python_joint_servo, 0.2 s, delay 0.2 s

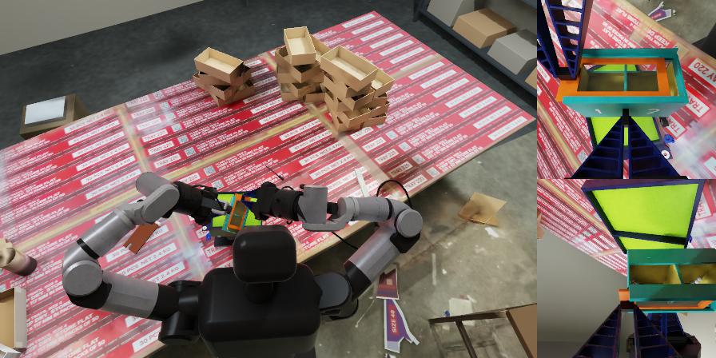R joints -97 -77 38 -136 90 -57 -70, 325 33 318, 49 66 -57, -87 33 -36, 16. L joints -4 132 34 -116 -25 -61 -15, 300 107 280, 14 -54 -83, -88 31 -36, 7. Camera -200 -37 1220, 55 -1 -83, -6 -100 -3
right.servo_j([-1.693, -1.348, 0.670, -2.380, 1.576, -0.990, -1.223])
right.gripper.move(0.016)
left.servo_j([-0.068, 2.310, 0.600, -2.028, -0.439, -1.066, -0.261])
left.gripper.move(0.007)

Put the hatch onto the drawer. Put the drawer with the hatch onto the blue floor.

right.servo_j([-1.704, -1.341, 0.673, -2.408, 1.589, -0.995, -1.187])
right.gripper.move(0.000)
left.gripper.move(0.000)
